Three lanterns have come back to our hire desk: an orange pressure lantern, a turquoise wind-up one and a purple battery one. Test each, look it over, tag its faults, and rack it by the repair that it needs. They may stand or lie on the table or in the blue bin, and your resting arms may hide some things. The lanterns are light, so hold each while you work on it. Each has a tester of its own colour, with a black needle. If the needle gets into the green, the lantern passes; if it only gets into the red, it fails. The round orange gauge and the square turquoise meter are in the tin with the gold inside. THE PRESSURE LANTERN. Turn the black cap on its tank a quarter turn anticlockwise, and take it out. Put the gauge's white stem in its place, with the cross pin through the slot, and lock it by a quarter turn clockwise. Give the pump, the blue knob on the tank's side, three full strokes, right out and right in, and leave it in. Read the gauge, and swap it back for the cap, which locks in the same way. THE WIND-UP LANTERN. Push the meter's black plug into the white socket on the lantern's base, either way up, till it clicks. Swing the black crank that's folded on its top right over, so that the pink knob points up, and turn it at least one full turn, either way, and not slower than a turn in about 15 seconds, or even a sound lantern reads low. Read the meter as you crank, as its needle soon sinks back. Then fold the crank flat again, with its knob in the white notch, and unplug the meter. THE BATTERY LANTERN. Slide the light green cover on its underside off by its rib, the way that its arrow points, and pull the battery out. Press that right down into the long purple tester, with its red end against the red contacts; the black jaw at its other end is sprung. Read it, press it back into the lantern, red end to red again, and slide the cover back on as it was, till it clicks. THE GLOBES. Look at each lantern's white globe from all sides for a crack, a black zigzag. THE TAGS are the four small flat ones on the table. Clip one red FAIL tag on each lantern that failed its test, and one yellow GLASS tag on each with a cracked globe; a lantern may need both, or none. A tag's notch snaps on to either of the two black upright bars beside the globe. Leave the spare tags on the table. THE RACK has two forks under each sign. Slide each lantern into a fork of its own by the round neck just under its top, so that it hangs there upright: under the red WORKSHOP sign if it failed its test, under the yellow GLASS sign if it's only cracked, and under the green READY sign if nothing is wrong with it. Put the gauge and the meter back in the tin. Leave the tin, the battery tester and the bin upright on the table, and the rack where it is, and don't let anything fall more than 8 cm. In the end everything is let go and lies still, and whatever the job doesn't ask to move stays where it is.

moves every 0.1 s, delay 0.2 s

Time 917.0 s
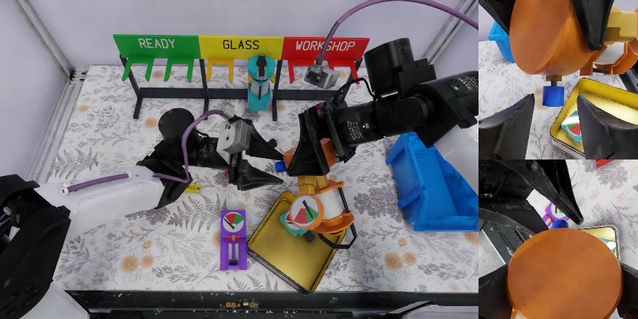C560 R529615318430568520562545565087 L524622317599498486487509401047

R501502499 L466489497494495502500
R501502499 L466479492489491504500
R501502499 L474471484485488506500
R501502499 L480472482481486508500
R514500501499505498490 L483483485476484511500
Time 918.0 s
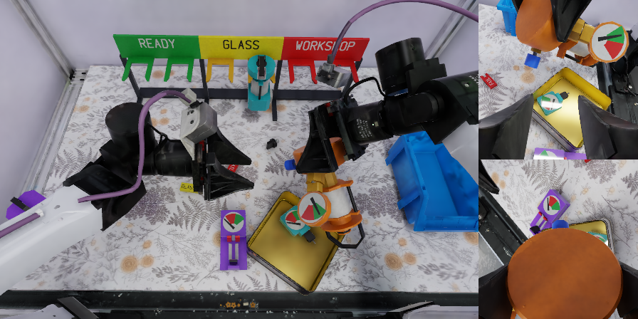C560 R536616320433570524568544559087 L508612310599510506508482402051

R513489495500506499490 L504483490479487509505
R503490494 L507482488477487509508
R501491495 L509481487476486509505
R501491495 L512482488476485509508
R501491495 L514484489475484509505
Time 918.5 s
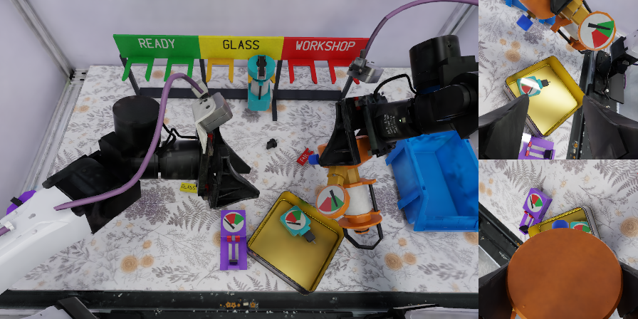C560 R546615322439573530576543549087 L510609305596526513524458413062

R501491496 L518487490475484509509
R500493497 L521492492474483509506
R500497499 L523496493474482509507
L524496492475481509500
R500503501 L525492492477480508500
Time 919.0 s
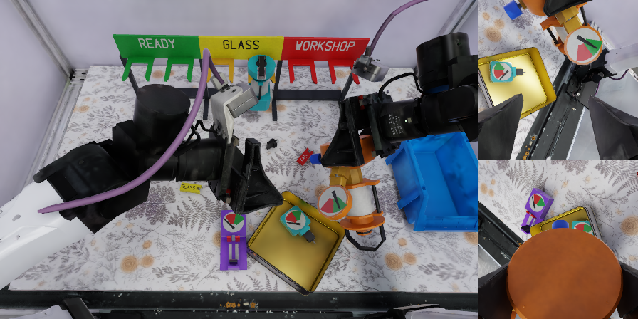C560 R546613320439572532576543549087 L516604299591539517539441429072

R500503501 L524490494479480507500
R500503502 L518491497484483505500
R500503502 L515497501488485504500
R500502501 L514500504492488503500
R500503501 L515499504495491502500
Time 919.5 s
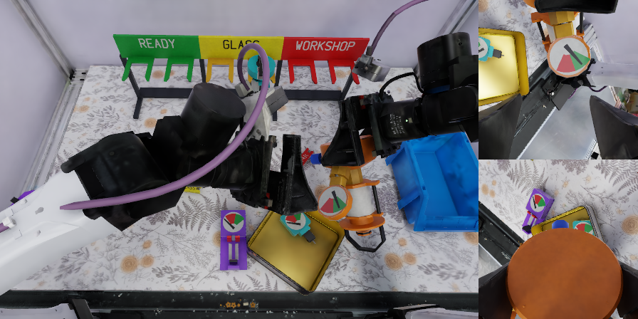C560 R546612320439572532576543548087 L525602295582553521557431456074

R500502501 L516496504497493501500
R500502501 L515494504498494500500
R500502501 L515492503498494499500
R500502501 L515492503499495499500
R500502501 L514493502499495499500
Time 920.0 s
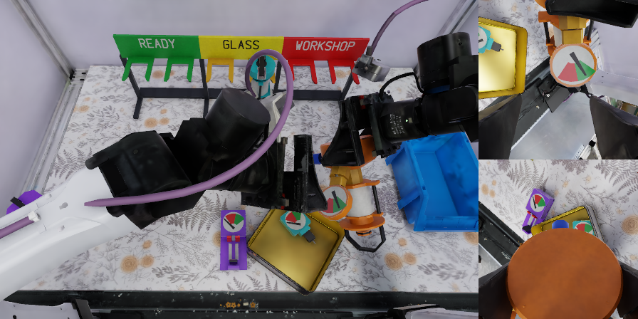C560 R546612320439572532576543548087 L528605295578558523563431464074

R500502501 L512493503500496499500
R500502501 L509492503500497498500
R500502501 L507491503501498498500
R500502501 L506490503502498498500
R500502501 L506490503502498498500
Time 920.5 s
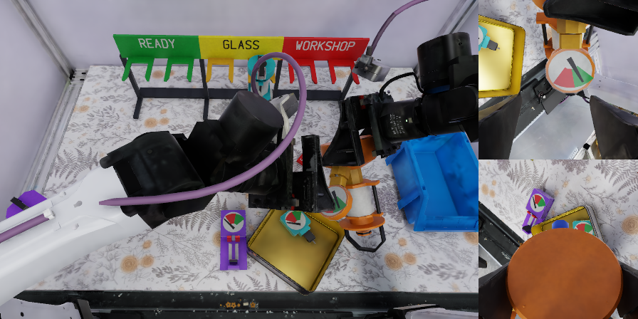C560 R546613320439572532576543548087 L531606295577560524564430468074

L506490503502498498500
L506491502502499498500
L504495501
L503498501
hold
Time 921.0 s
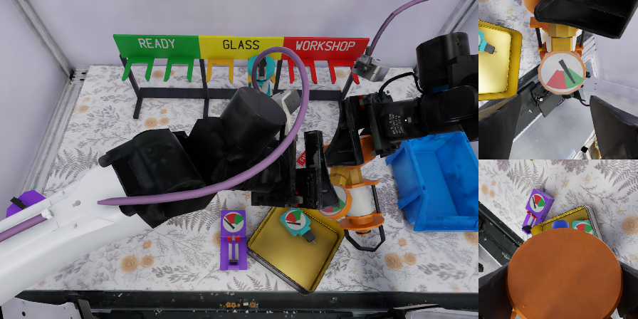C560 R546613320439572531576543548087 L532604295577558526564430468074

hold
hold
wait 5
L502498498500500502500
L504496496501499505500
L503498497501499505500
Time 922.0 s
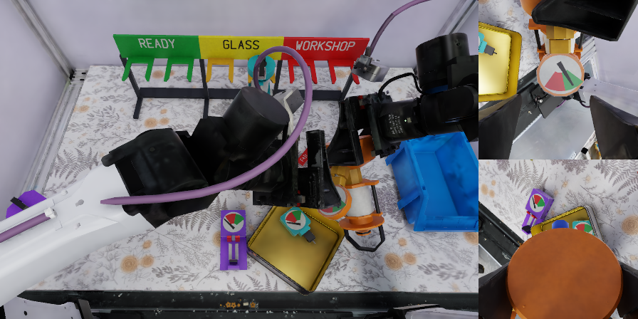C560 R546613320439573531576543548087 L533603295577558526564430468074

L499504498500499505500
L494511500498499505500
L494512501498499505500
L495511501498499504500
L496510502499499504500
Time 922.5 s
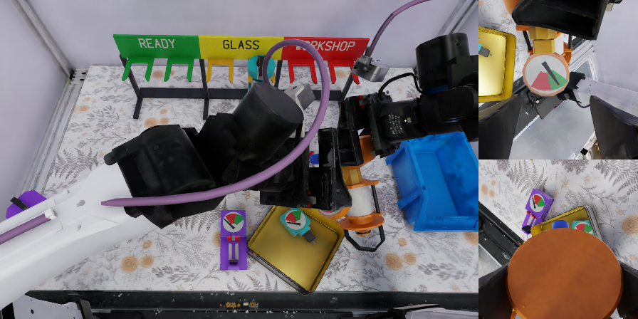C560 R546613320439573531576543548087 L535600294577558527564431467074

L496508502499499503500
L497507502
L498505501
L498503501
L499503501
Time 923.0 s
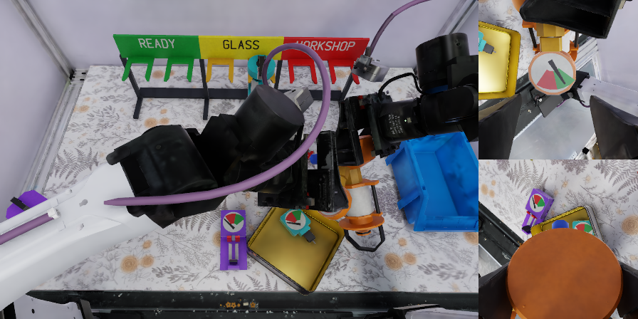C560 R546613320439573531576543548087 L534602294575560527566432468074

L499503501
L499503500
L500503500
L500503499
L500502500
L500502500
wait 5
L505505503
L510509505501501499500
L513512507501502498500
L512508506502502498500
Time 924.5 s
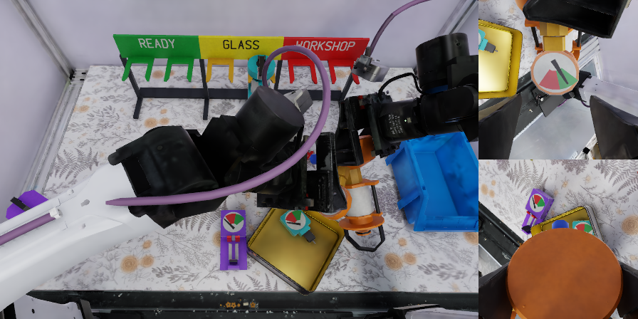C560 R546613320439573531576543548087 L534603294574561527567433468074

L512503506502501497500
L512498505502501496500
L512498505502500496500
L512500504501500497500
L512502504
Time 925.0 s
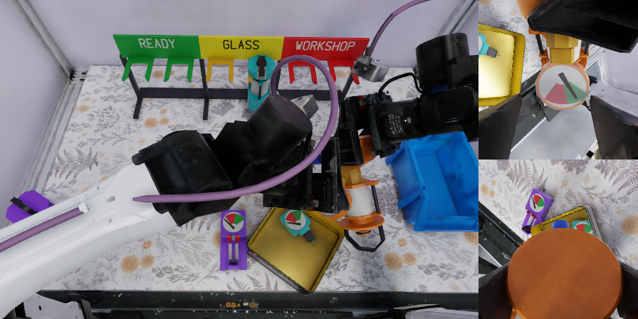C560 R546613320439573531576543548087 L537608296574562526567434467074

L511502505
L509499504
L507496503501500497500
L506494502501500497500
L505494502501500497500
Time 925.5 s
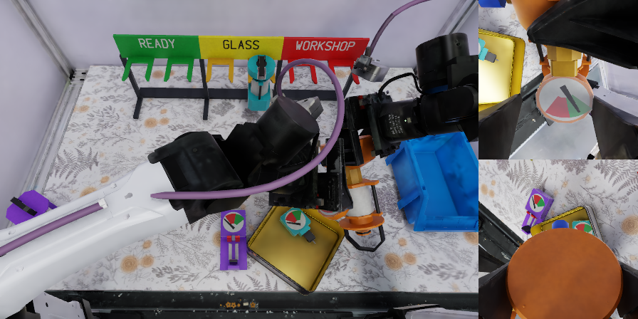C560 R546613320439573531576543548087 L539610297574562526567434467074

L505494502501500497500
L505494502501500497500
L504495501
L503496501
L502497500
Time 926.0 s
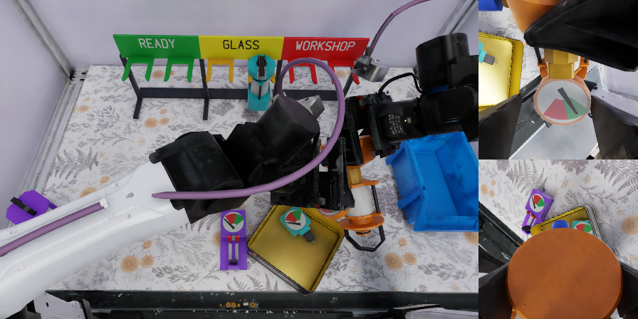C560 R546613320439573531576543548087 L540610297575561527566433467074

L501498500
hold
hold
hold
L500499499499500500460
L500499500499500500460
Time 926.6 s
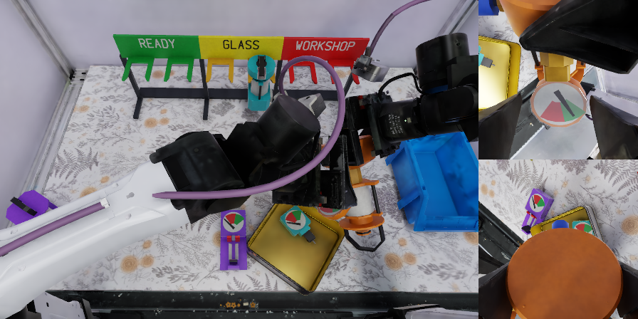C560 R546613320439573531576543548087 L541609298576559527565432466074

L500499499500500500460
L499500500500500501460
L499500500500500501460
L499500500500500501460
R499499500501499503490 L499500500498501496490
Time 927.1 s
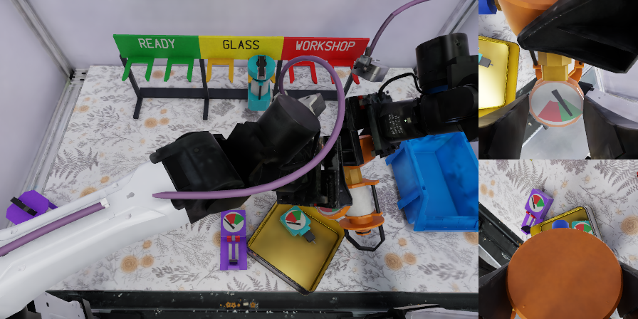C560 R546613320439573532576543548087 L541609298576559527565432466056

R499499500502499505490 L499500500497501492490
R498498500503499508490 L499500500495501488490
R496494500504498510490 L500497498494502485490
R492486499508497515490 L497491498493503479490
R491481499510496519490 L496487497492503475490
R490479497512496522490 L496486495491504472490
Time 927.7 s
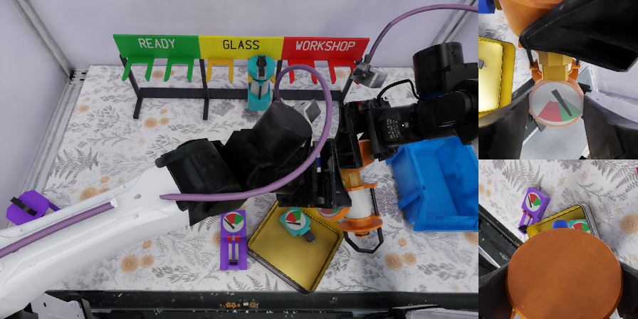C560 R547617321438572531576545547087 L542612298580555524560426470056

R490477498512496523490 L496485496490504471490
R490477500512496523490 L496486498490503470490
R490476500512496523490 L495485499490503470490
R489476500513495524490 L494485499490503470490
R489474499513495524490 L494484498490503470490
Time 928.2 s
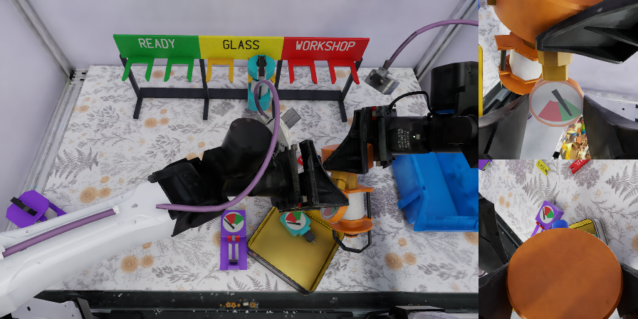C560 R547617321426557536566554551087 L542613298593532516535409479056

R490473499514495524490 L495484498490503469490
R492473500514495523490 L496485499490503468490
R493474500514494522490 L496486499490503468490
R492472499514493522490 L495484498489503468490
R491471498513493517490 L493482497493502475490
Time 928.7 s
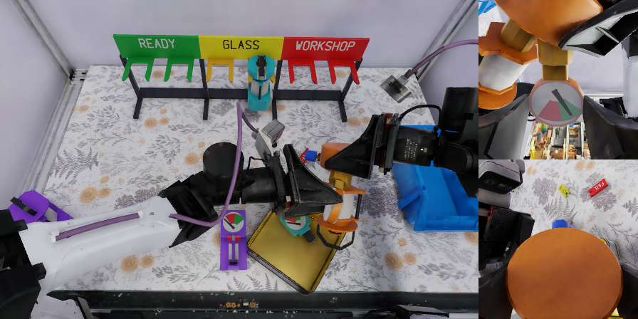C560 R546616321416535541554563555087 L542613298599504512505400492056

R491471496511493512490 L492481495496502483490
R491472494508493507490 L491482494500501490490
R493478494506494504490 L492487494501501495490
R494485495503495502490 L492492492502501498490
R495487495503496500490 L491494490502500500490
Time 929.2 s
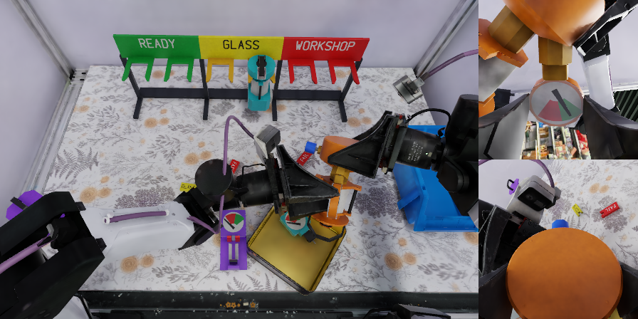C560 R545613322412519543544565562087 L542611299598484512484401501056

R496487496502497499490 L491495488503500502490
R497488497502497498490 L491495487503500504490
R500491499 L491498485502499504490
R502496501 L492503484501500504490
R503499503 L492506484500499503490
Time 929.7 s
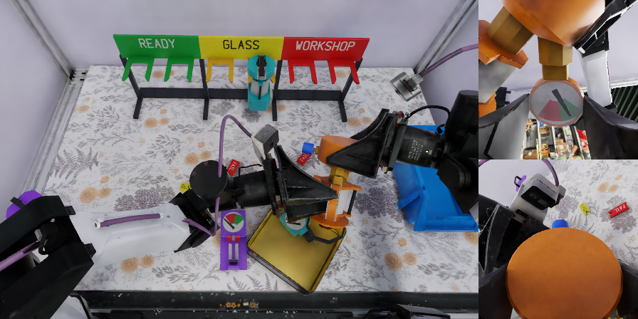C560 R543610321410519539541566564087 L540609297598483511483401499056

R503500503 L494506490
R503499503 L494503491
R502500503 L493499490
R501500503 L492499488
R501500504501501500490 L492500487
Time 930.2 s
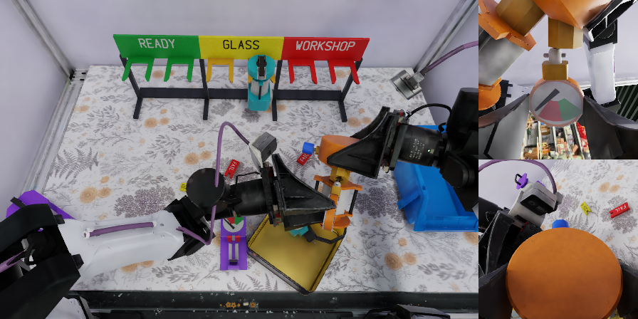C560 R543610320409519538541565565087 L539610293598485511485401500056

R502500504 L493500489
R502500504 L494499492
R502502503 L495496493
R501502502 L496494493503500499490
R500503501 L496494493503500499490
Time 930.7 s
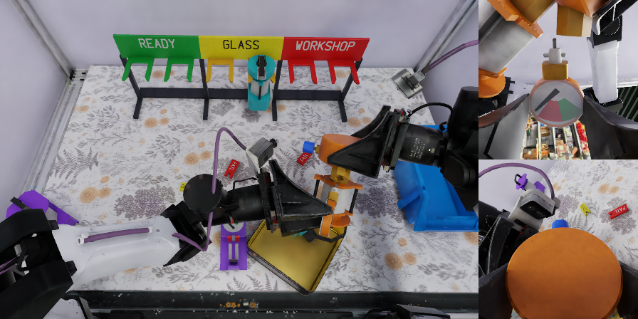C560 R543609320410519538541563566087 L538612292598487512487401501056

R500503500 L496493493503500499490
R500503500 L496493494503500499490
R500504500 L497494496
R500504500 L499498499
R500504500 L500502500
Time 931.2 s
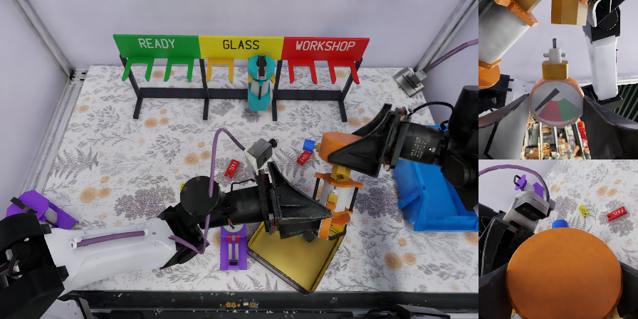C560 R544609321410518539541562566087 L537610290598486512486401499056

R500503499 L501504501
R500503499 L501503501
R500503499 L501502501
R500503499 L501502501
R500503499 L501502501
R500503499 L501502501
R500502499
hold
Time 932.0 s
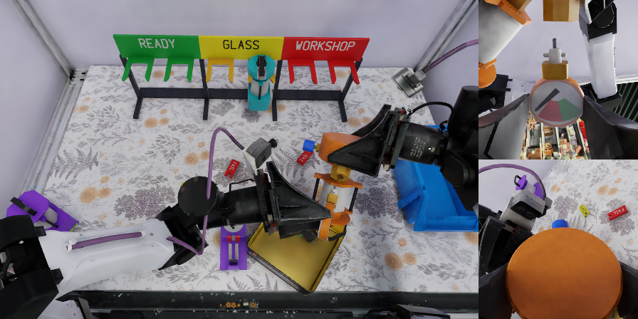C560 R543609321410519539541563565087 L537610290598486512486401498056

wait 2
L497502493502500502490
L494503486504499504490
L493503486511498509490
L492498490517497512490
L493494497522497514490
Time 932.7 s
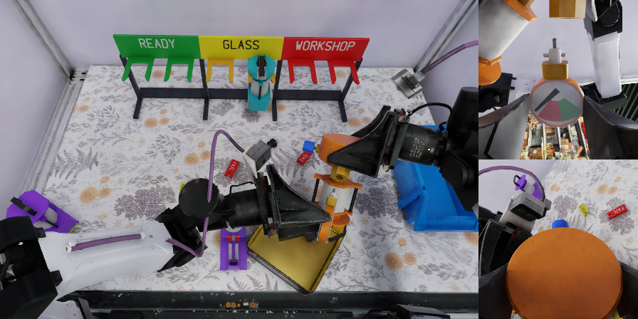C560 R544609321410519539541564565087 L537612288599489512489401497056

L494499502523498516490
R508503504501504498490 L497503505524499518490
R515506509502507497490 L498505506525501518490
R526510516504512494490 L497505505525503518490
R534513521506515491490 L495505505525504518490
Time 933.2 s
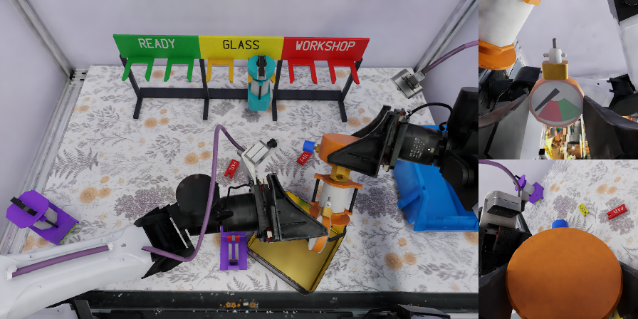C560 R544610321410519540542564564087 L535614286599505512507403475056

R539515524508516489490 L494504505525505517490
R541516525508516487490 L494503504525507516490
R531514519506512489490 L494499504520506511490
R531515520505511489490 L494498504519507510490
R533517522505511488490 L495499503518508510490
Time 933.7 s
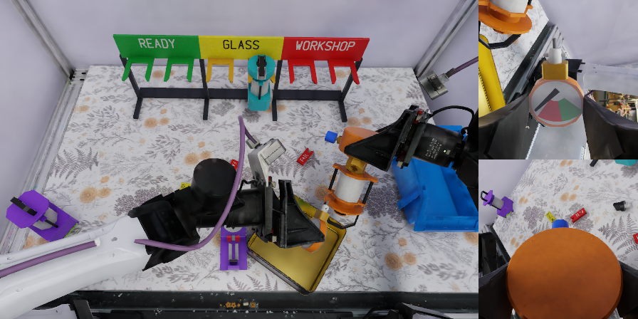C560 R557614328422525557560556557087 L534620287596524510526417451056

R531516521504510489490 L496496503516507508490
R523511516504507491490 L497497504517509509490
R512504510504503494490 L497503504518511511490
R505499506504500496490 L497507504520514514490
R503498505504499497490 L497511504521516515490
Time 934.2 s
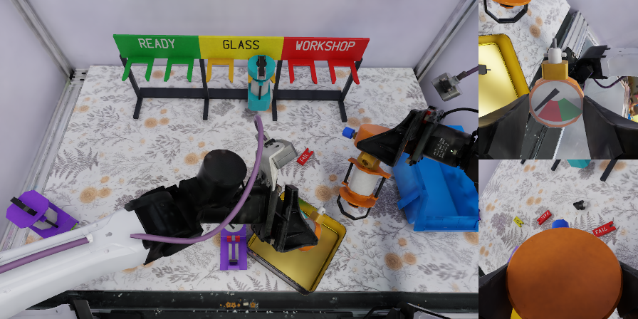C560 R567619333432531567572549550087 L532623288593535508532431434056

R502498505503499497490 L496515502520518516490
R501498505503499497490 L495516501519519516490
R501497504503499498490 L495516499518520515490
R502496504503500499490 L495514498518522514490
R502494503 L496514497517523513490
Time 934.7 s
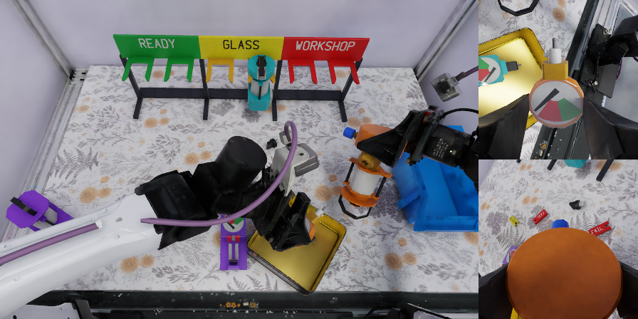C560 R568620334433532567573547550087 L531628290586550504530455416056

R501494503 L496514497516524513490
R500495502 L496513496515525512490
R500495502 L496513496514526512490
R500496502 L495513495513527511490
R500496501 L496513495512528510490
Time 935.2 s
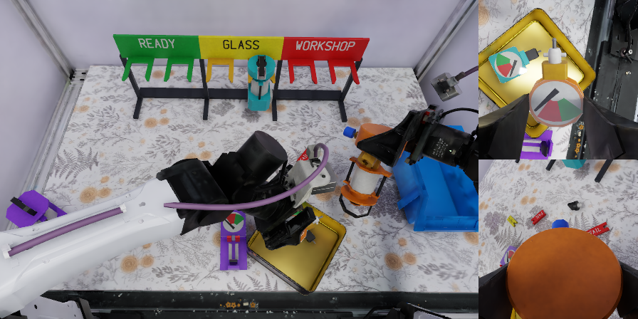C560 R568620334433531567573546551087 L530635292576565497515478404056

R500497500 L495514494511529510490
L495513493510530509490
L495513492508530508490
L495512492507531508490
L495512492505531507490
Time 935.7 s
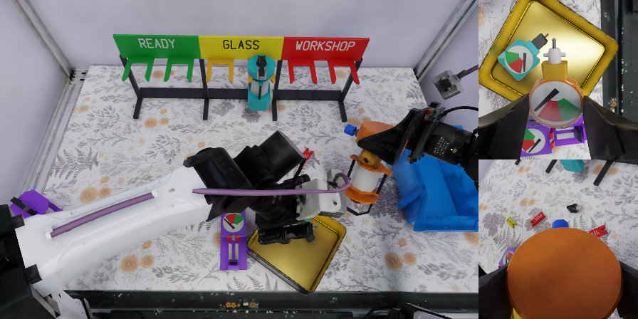C560 R568619335433531568573545552087 L528641293564576488488495401056

L495512491504531507490
L493513490503532506490
L493513489502532506490
L493513489500532505490
L493513489499532505490
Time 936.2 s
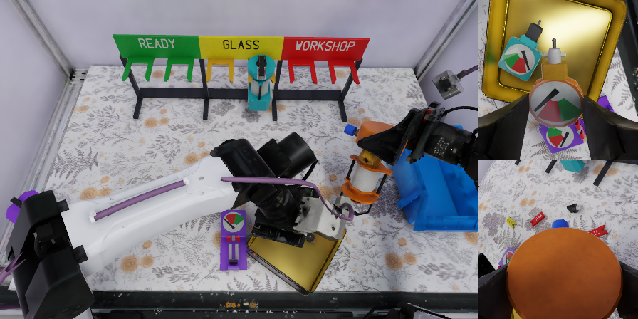C560 R568619335433531568573545552087 L527648295550584479457503410056

L493513488497527503490
L494511488496521502490
L494508487494515501490
L496506489494511500490
L498505489493509500490
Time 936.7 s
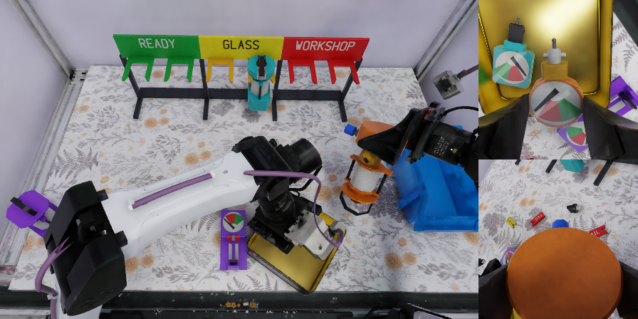C560 R568619335433531568573545552087 L525654295537588470431504427056

L498506490493508500490
L497507490493507501490
L498504490493505501490
L498500490493503500490
L498497490493502500490
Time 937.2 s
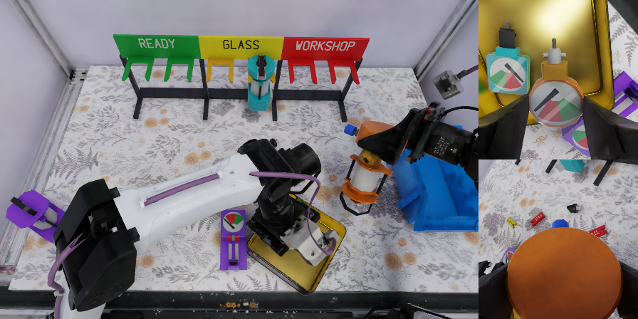C560 R568619335433531568573545552087 L525658295533589467424504435056

L498496490493501500490
L498496490492501500490
L498496490492501500490
L498497491493500500490
L498498494495500500490
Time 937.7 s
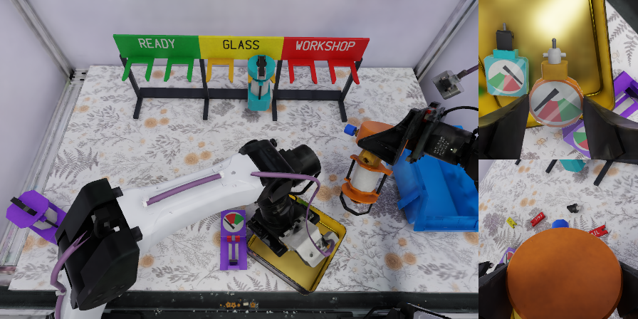C560 R568619335433531568573545552087 L525658294533588466423503436056

L498499496497500501490
hold
hold
hold
hold
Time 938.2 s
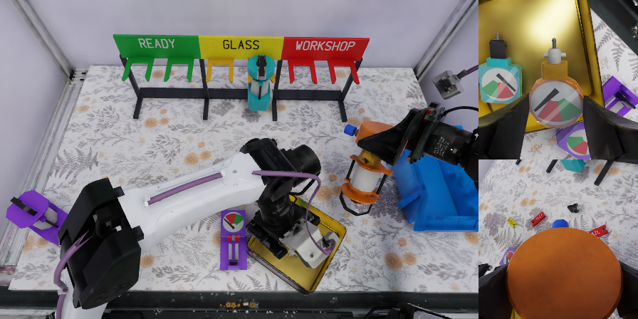C560 R568619335433531568573545552087 L524657292532586461423500437056

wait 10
L503504501502500500490
L506507500504501500490
L505511501504501500490
L504515501504500500490
L503522500503500501490
L500529498
L499525497
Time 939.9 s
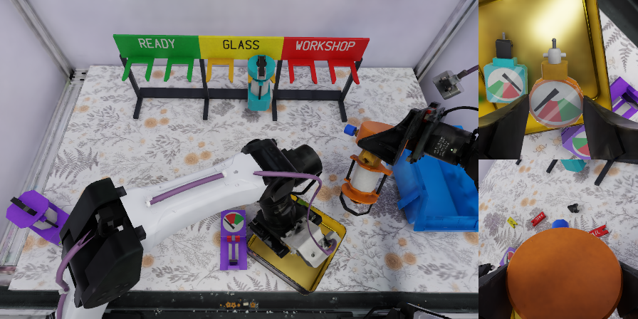C560 R568619335433531568573545552087 L526658293533587463423503437056

L498526496
L499523497
L499523496
L498519496
L498517496
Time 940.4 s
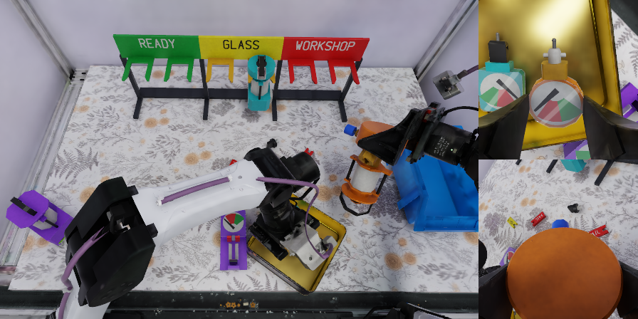C560 R568619335433531568573545552087 L526665293533587463422503437056

L497517496
L497518495
L496520495
L496520495
L496517495
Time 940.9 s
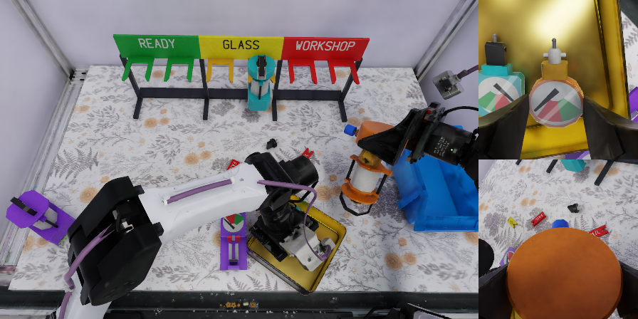C560 R568619335433531568573545552087 L527668293534587464422504437056

L497514495
L497511495
L496510495
L495510494
L495510494
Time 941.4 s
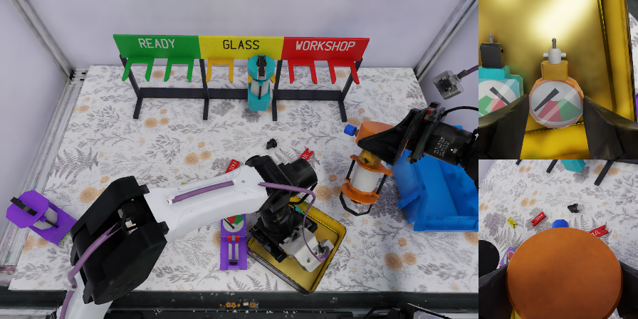C560 R568619335433531568573545552087 L527670293534587464422504437056

L496508495
L498504498
hold
hold
hold
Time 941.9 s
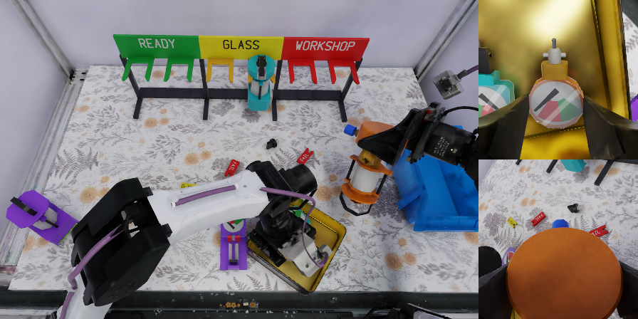C560 R568619335433531568573545552087 L526672292532588464422502437056

hold
hold
L499500500500500500514
L499500500500500500514
L499500500500500500513
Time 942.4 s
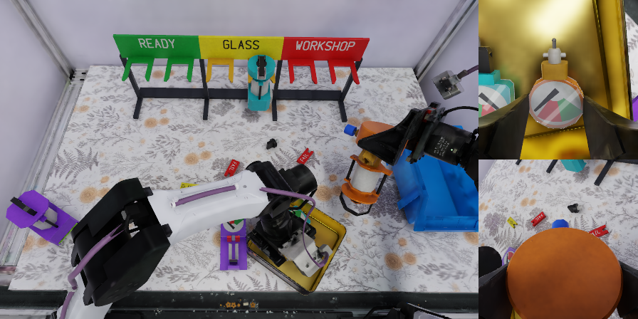C560 R568619335433531568573545552087 L526672292532588464422502437056

hold
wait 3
L500483500
L500467500
L498451508500495499500
L499435516501490497500
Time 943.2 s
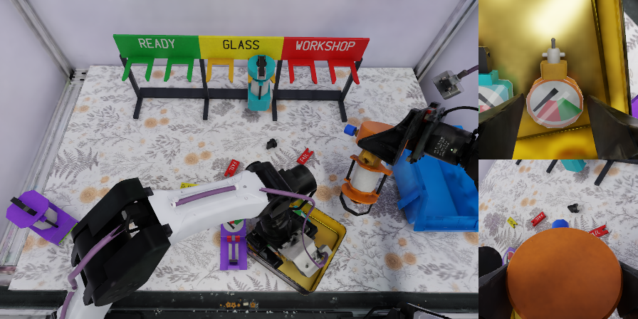C560 R568619335433531568573545552087 L526673292531588464422501437069

L497440528503482494500
L493447535503476493500
L491459541503473492500
L492468543503471491500
L494476543503471491500
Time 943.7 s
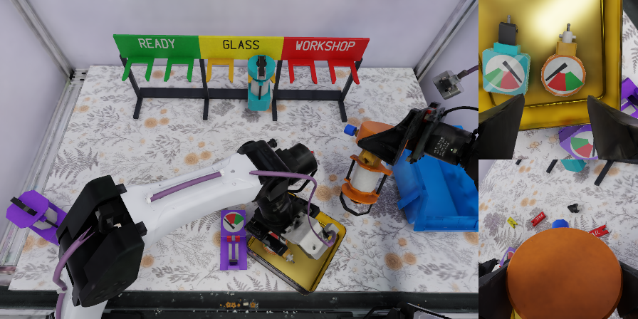C560 R568619335433531568573545552087 L525660298537587469432502426069

L495478543503471490500
L498477545504471489491
L499476547505471487491
L498477548505471486487
L498478549505471485493
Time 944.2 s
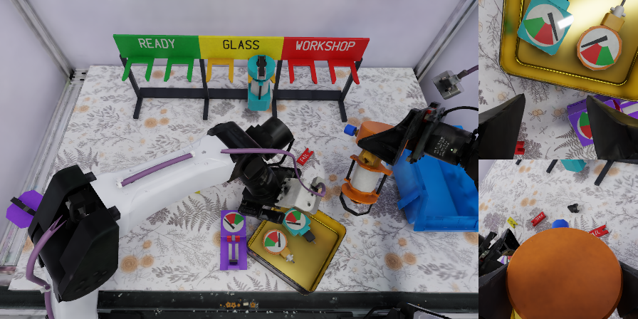C560 R568619335433531568573545552087 L521657312550585484461505408064

L499480550505471484490
L500481551505472483494
L500483552505472482490
L500483554506472482494
L500484555506473481491
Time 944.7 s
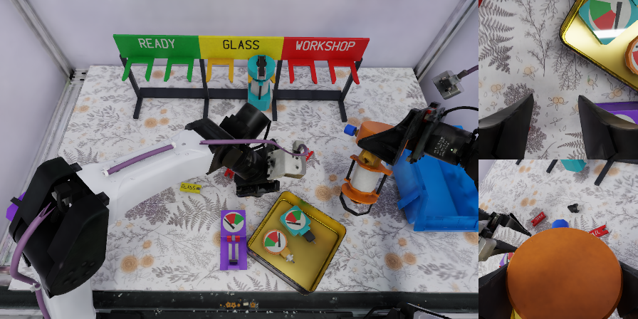C560 R568619335433531568573545552087 L517659326560580502495506400049

L501486557507473480494
L501489556506474480500
L501491552506476481500
L502493546505481483500
L506498539505485486500
